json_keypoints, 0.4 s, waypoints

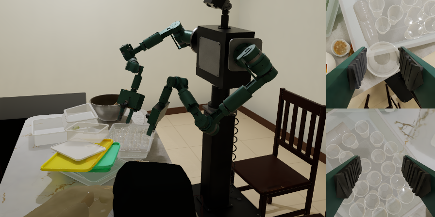R 471 -150 142, 43 25 -87, 51 -86 0, 58. L 378 54 141, 28 -22 -93, -63 -78 -1, 41. Camera 902 1676 888, -32 -88 -34, -94 34 0
{"right": {"points": [419.8, -179.8, 245.8, 451.7, -116.2, 141.6, 491.2, -183.3, 141.8]}, "left": {"points": [344.1, 80.8, 252.5, 359.1, 30.5, 140.4, 397.4, 78.2, 140.8]}}

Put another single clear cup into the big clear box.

{"right": {"points": [411.6, -199.4, 241.6, 437.9, -134.6, 136.6, 481.9, -199.0, 136.8]}, "left": {"points": [343.4, 70.7, 250.3, 361.6, 21.8, 138.3, 396.9, 69.1, 138.9]}}
